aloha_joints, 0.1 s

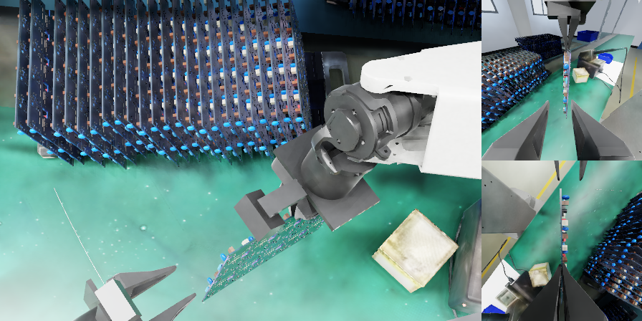R joints -67 -53 84 131 -10 -54 66, 340 -49 243, -12 27 -96, 94 35 -2, 2. L joints -37 36 1 -134 15 13 47, 296 109 205, 35 -89 -30, -93 -37 1, 37. Camera 168 64 984, 32 -8 -95, -24 -97 0
[-0.652, 0.621, 0.017, -2.340, 0.269, 0.231, 0.823, 0.41, -1.163, -0.925, 1.470, 2.285, -0.175, -0.935, 1.153, 0.02]

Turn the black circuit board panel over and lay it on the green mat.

[-0.650, 0.626, 0.016, -2.342, 0.266, 0.227, 0.823, 0.41, -1.166, -0.920, 1.465, 2.291, -0.180, -0.944, 1.144, 0.00]
